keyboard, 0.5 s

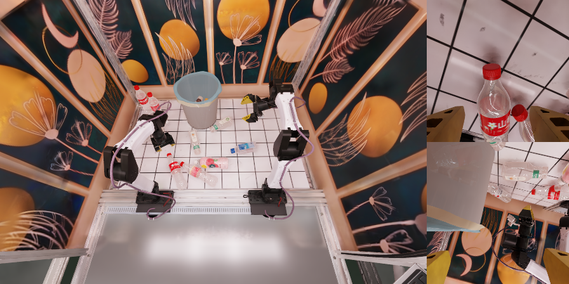R 138 669 590, -82 55 15, 0 26 -96, 80. L -293 829 467, 2 100 0, 90 -2 44, 57. Camera 954, -2 86 51, 100 3 0

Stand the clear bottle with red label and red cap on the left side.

L> x1
